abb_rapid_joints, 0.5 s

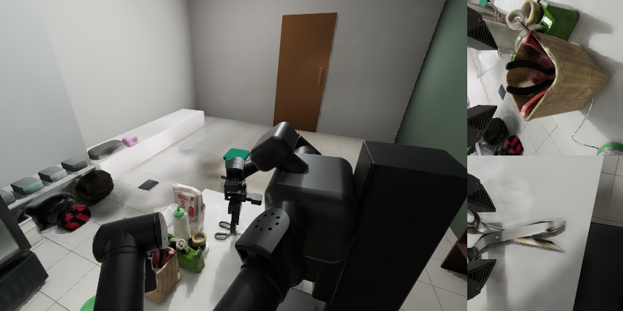R joints -40 -61 64 -121 35 -43 85, 265 -184 24, 1 0 -100, -20 98 0, 66. L joints -70 75 -55 -128 -86 -62 -5, 441 180 225, 44 -53 -72, 77 63 0, 75. Camera -25 560 836, 33 -83 -45, -93 -37 0
T_ROB_R: MoveAbsJ [-40.1,-60.8,64.3,-121.0,35.4,-42.7,85.1], vmax, fine, tool0;
T_ROB_R: g_MoveTo 65.6;
T_ROB_L: MoveAbsJ [-69.8,74.6,-55.1,-127.6,-86.2,-61.6,-5.1], vmax, fine, tool0;
T_ROB_L: g_MoveTo 75.5;

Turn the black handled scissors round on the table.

T_ROB_R: MoveAbsJ [-39.4,-60.5,64.5,-120.4,36.4,-42.9,84.2], vmax, fine, tool0;
T_ROB_R: g_MoveTo 63.9;
T_ROB_L: g_MoveTo 75.8;
